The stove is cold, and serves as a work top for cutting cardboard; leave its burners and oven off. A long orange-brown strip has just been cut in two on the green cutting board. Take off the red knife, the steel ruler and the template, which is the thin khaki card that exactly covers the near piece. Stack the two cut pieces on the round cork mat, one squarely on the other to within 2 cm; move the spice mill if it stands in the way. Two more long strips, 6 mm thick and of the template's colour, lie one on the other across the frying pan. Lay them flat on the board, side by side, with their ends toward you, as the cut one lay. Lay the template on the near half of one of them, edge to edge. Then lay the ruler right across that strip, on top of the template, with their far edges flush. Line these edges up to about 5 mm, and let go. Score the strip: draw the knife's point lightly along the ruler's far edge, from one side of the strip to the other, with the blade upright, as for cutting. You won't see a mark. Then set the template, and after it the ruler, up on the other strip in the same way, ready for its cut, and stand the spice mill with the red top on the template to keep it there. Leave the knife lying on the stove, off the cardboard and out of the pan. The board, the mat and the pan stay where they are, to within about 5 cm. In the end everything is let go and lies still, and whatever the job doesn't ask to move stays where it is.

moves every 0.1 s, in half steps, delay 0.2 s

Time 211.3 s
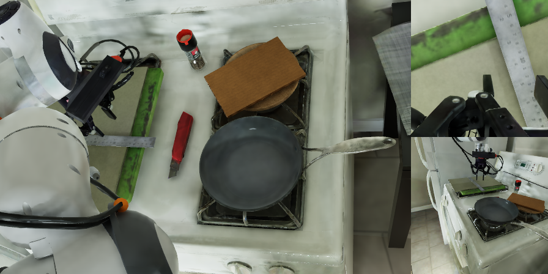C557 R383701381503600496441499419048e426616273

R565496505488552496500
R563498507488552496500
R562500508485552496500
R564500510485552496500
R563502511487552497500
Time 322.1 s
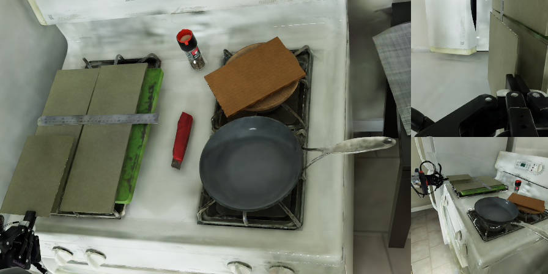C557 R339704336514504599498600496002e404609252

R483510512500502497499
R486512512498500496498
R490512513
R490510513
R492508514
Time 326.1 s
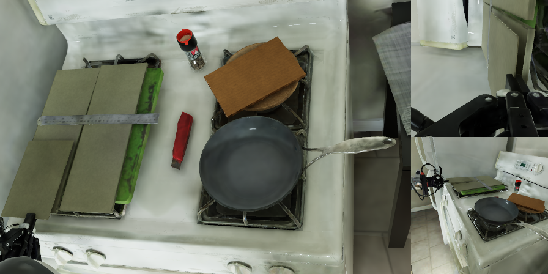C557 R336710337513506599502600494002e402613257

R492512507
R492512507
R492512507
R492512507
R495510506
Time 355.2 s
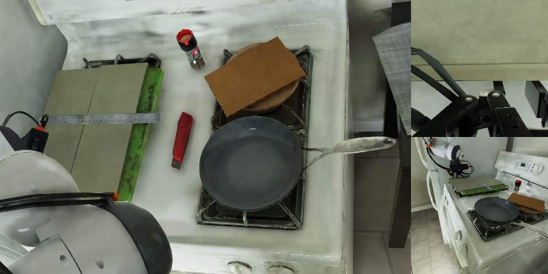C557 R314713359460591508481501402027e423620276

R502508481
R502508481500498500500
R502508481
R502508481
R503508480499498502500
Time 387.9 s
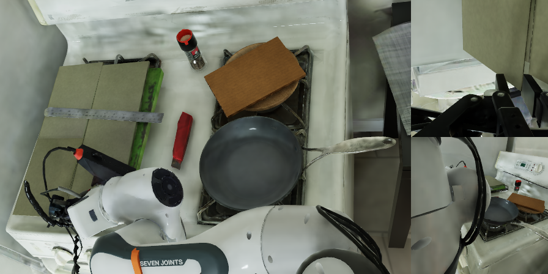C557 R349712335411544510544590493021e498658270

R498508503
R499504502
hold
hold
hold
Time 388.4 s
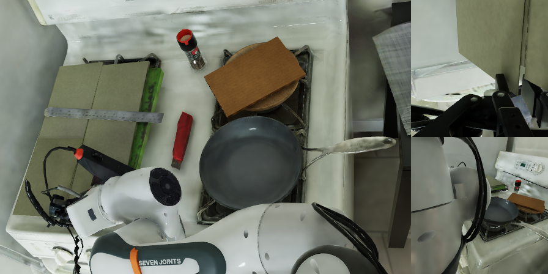C557 R348713335411545510544589491021e497657271

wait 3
R501498496
R501498493
R500500484
R499500476
R498496470
R499494466500502500500
R499482469502506494507
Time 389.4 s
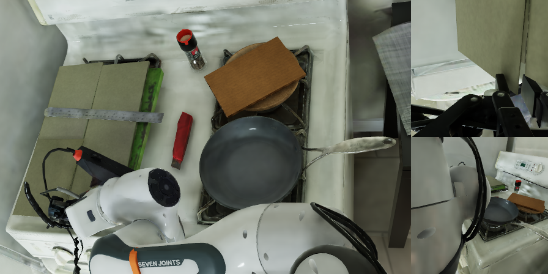C557 R348714333411546509545589491021e496656271

R500468474504508488507
R498458486502512478511
R492450497501514470505
R487458510494520462511
R482470519491526457506
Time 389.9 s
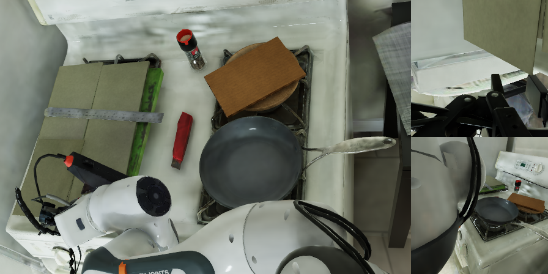C557 R346707330415552513551585489034e489641269

R479482527486530453512
R477486535486534450506
R479488539484534449514
R481488544484534449509
R482486545483534451512
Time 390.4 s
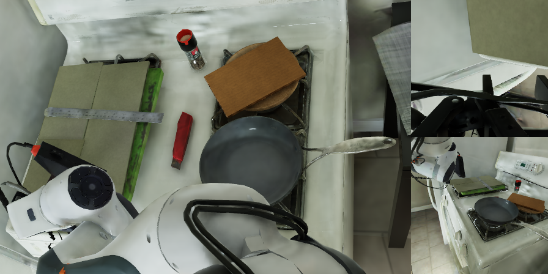C557 R341703333431570518565571473047e472618264

R482484545483536454506
R482480545482536455506
R482480545483536456500
R484478543482536458500
R483478540481536462500
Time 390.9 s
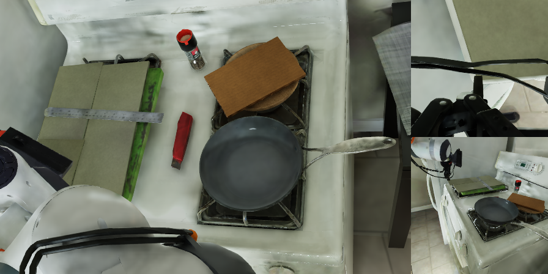C557 R336701340459589521575546452060e448605258

R489484530481538470500
R495496522482542478500
R504512514484546488508
R512526507487550494508
R516534502488552496510
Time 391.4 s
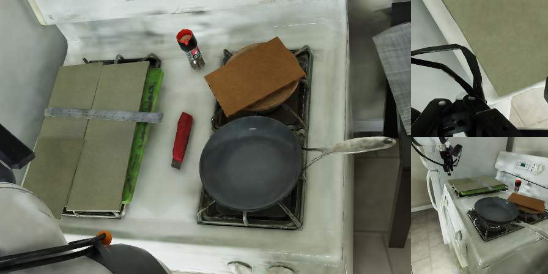C557 R332696345481596522567529431062e433603256

R520536498490552497500
R519534495490552497508
R519534492490554497500
R519534492490554497506
R519534492490554497500
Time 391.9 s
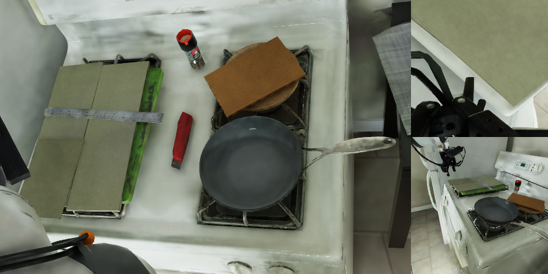C557 R333699346488596525539527412077e429604257

R519536492490554497500
R519536492490554497500
R518536494490550497500
R516538492490548497500
R516536492488538496500
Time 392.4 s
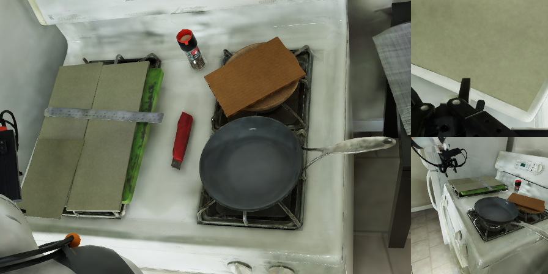C557 R334701346497596526503526404079e426604256

R513536493488530496500
R511534493490518497500
R509534495490510497500
R511536493488504496500
R511536493488502496500
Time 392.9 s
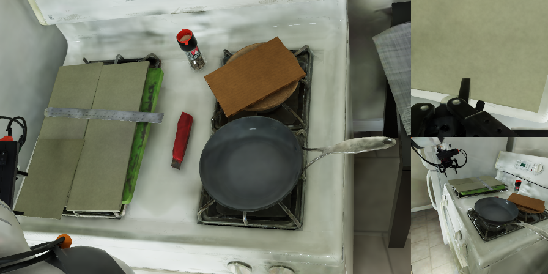C557 R335701346500597526488526404079e424604257

R508536493488500496500
R508536493490500497500
R504532495490498497500
R502522497493498499500
R498510499
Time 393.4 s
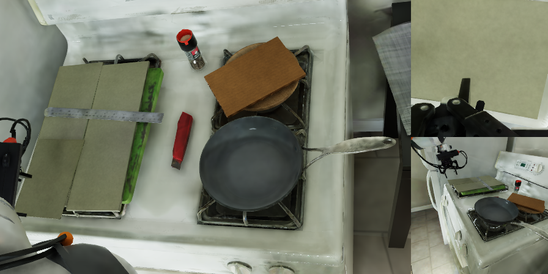C557 R336705345502597523487523403079e424605258

hold
R500494500
R501494498
R501494498
R502496497
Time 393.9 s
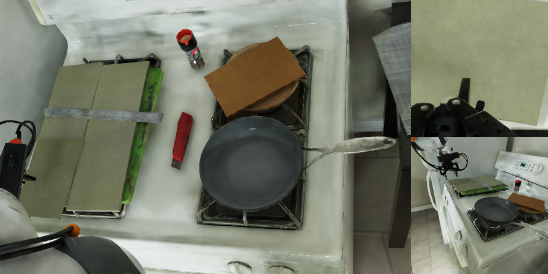C557 R336706345502598521488521403079e424606260

R502498497
R502498497
R502498497
R502498497
R502498497
R504500495
R505504497
R508512493
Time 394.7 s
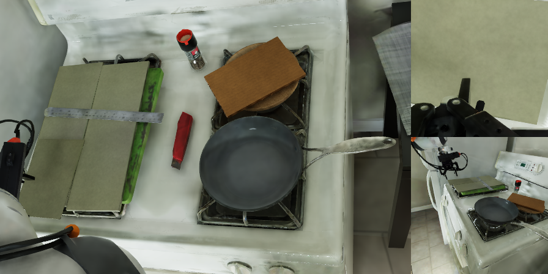C557 R336706345502598521488522403079e424606260

R509520492
R511524493
R511528496
R507528501
R505528504
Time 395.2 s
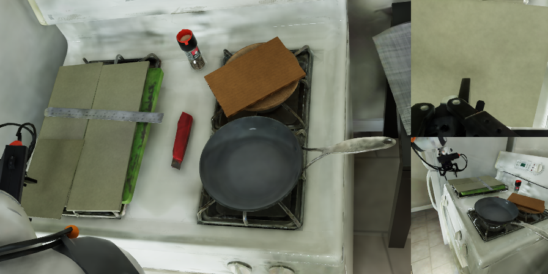C557 R337708343503598520489520403079e424606260

R501526508
R497526510505502504500
R496524512505502504500
R491522511503502505500
R490520510503504505500
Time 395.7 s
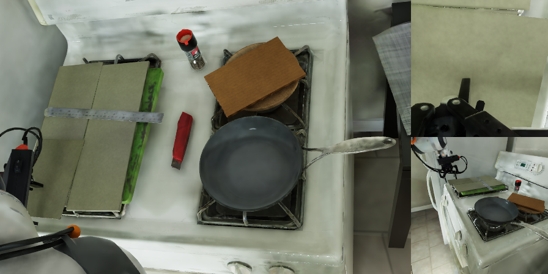C557 R339711342505598520490520403079e424606260

R489518511505504507500
R487516513505504507500
R489516514505504507500
R488514519503504505500
R491514521502502504500
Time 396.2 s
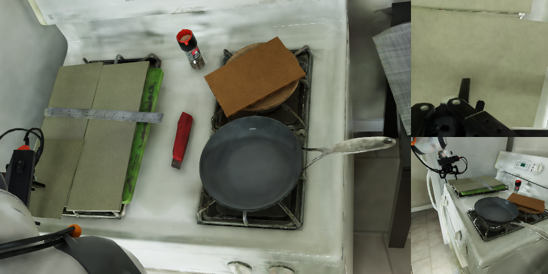C557 R339712343504598520490521403079e424606260

R491510524
R490508525
R489506527
R492506527
R492506527
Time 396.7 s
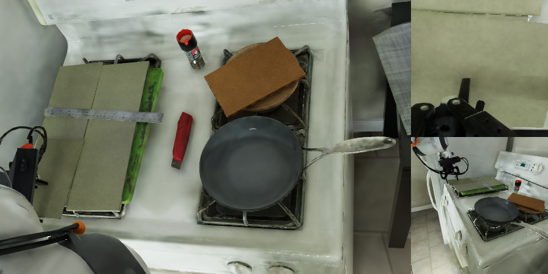C557 R340713345504598521489521403079e425607261

R493506525
R493506525
R495504526
R495504526
R496504525
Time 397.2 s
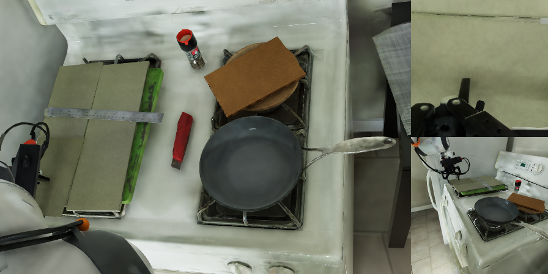C557 R340713347504598521488521403079e425608262

R495506522
R495506519
R494504518
R492504517
R493504515
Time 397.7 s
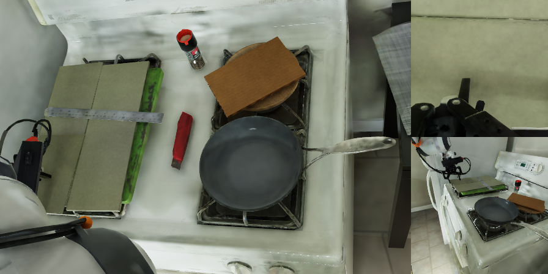C557 R341713349504598521487521403079e425608263

R493504515
R494504513
R493504512
R495504509
R496502505
hold
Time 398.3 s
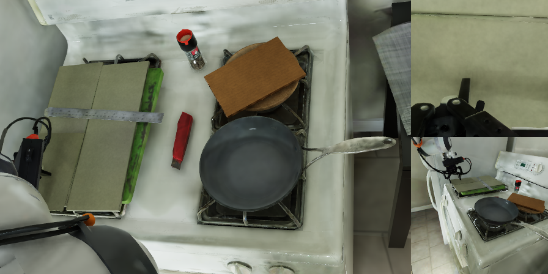C557 R340713351503598521488521403079e425609264

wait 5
R501500496
R503500492
R509500489
R514500483
R525500481
R536498480
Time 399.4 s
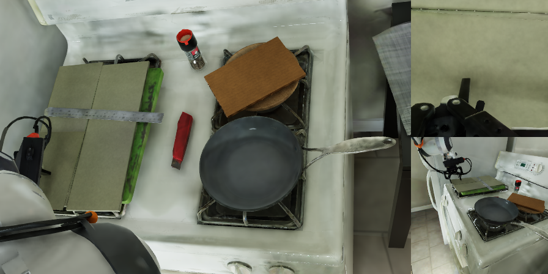C557 R340714351502598521489521403079e425609264

R545496482
R549496480
R547496476
R545496475
R538496474
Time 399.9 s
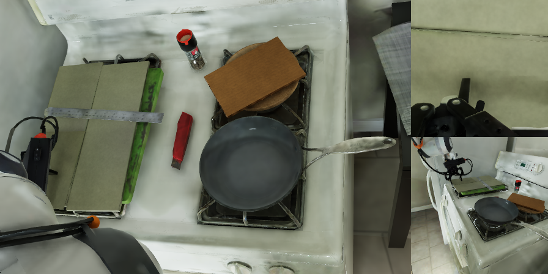C557 R345714351503597522489523403079e427607262

R530494475
R520496478
R513496477
R508498481
R508498483
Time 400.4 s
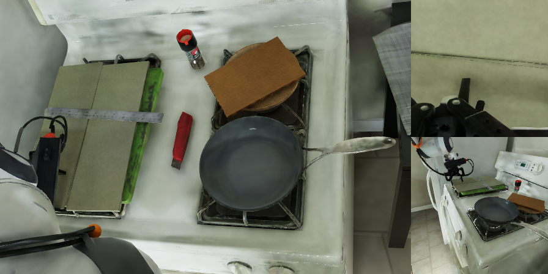C557 R350714350503597523489523403079e428605260

R507498488
R507498491
R508498493
R508498496
R508498499
R507498501
R506498502
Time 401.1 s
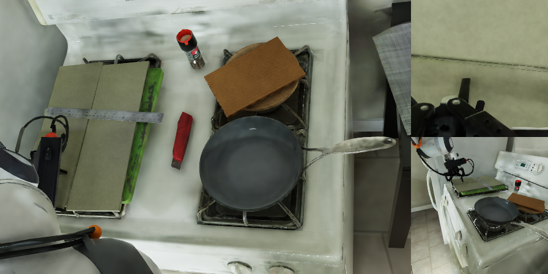C557 R351714350504597523489523403079e429605259

R505498504
R505498504
R505498504
R505500504
R503502502
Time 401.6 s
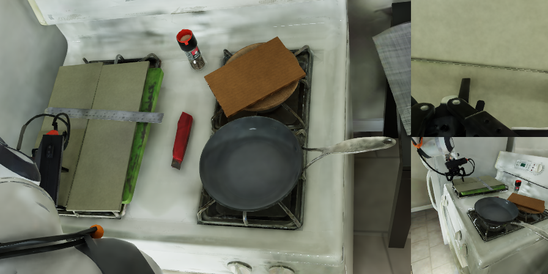C557 R351713351503597523489523403079e429605259

hold
hold
hold
hold
hold
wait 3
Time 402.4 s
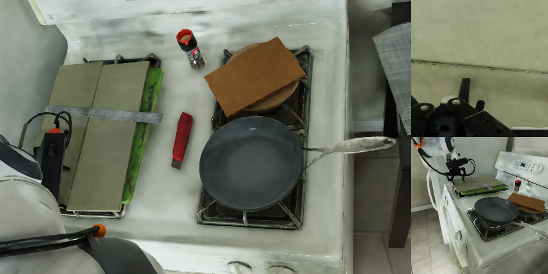C557 R352713352503597522489522403079e429605260

R498498496
R498498496
R498498496
R498498496
R498498496
R501498496
R502500497
hold
